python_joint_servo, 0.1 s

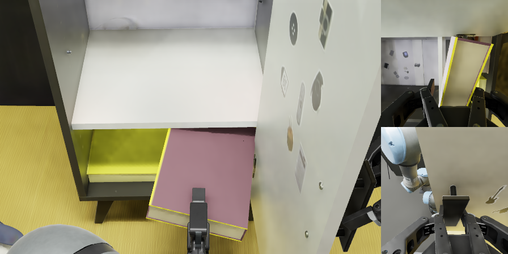R joints -64 -56 -105 -86 136 -61, 241 -138 524, -7 76 -64, 100 9 1, 32. L joints -129 -117 -137 77 128 91, 412 33 291, 100 0 4, 4 0 -100, 62. Camera -110 38 1013, 70 1 -72, 2 -100 0
right.servo_j([-1.115, -0.976, -1.836, -1.500, 2.375, -1.057])
right.gripper.move(0.032)
left.servo_j([-2.244, -2.035, -2.397, 1.346, 2.240, 1.585])
left.gripper.move(0.062)

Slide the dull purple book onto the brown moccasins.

right.gripper.move(0.000)
left.servo_j([-2.251, -2.030, -2.393, 1.337, 2.254, 1.580])
